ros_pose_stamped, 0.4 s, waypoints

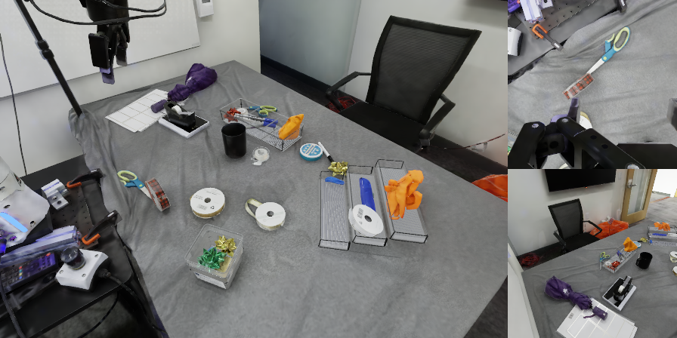R 344 -64 385, -20 17 -96, 57 82 3, 86. Camera 255 -730 624, 41 62 -67, 81 -58 -4
pose: {position: {x: 0.3441, y: -0.0643, z: 0.3854}, orientation: {x: -0.292, y: -0.947, z: -0.055, w: 0.121}}
gripper: {position: 0.0856}

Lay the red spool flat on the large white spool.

pose: {position: {x: 0.3345, y: -0.1247, z: 0.2372}, orientation: {x: -0.525, y: -0.830, z: -0.115, w: 0.148}}
gripper: {position: 0.0637}
